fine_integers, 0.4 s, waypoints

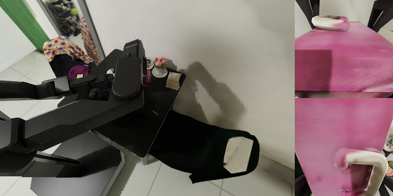R 573 -289 221, 16 5 -99, 84 52 16, 99. L 534 -231 168, 54 -84 -10, -84 -54 1, 86. Camera 129 -572 805, 46 25 -85, 48 -88 0
57315,-28912,22061,14758,26377,1864,9948,53435,-23091,16802,17103,-9287,15411,8628

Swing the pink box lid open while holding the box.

57117,-28967,21710,14922,26320,1733,10000,53429,-23147,17295,16845,-9324,15542,6010
